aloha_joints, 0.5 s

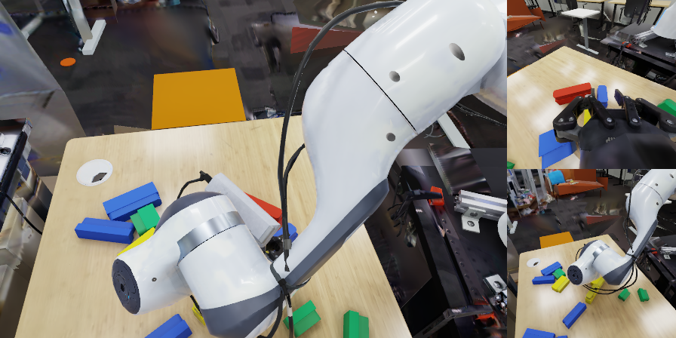R joints 4 55 12 -77 -34 81 -18, 531 -8 111, -58 -58 -58, -69 72 -3, 50. Camera 574 349 717, 0 -65 -76, -100 -1 1
[0.066, 0.968, 0.213, -1.346, -0.598, 1.413, -0.307, 0.57]

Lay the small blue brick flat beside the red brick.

[0.072, 0.929, 0.222, -1.306, -0.575, 1.341, -0.363, 1.00]
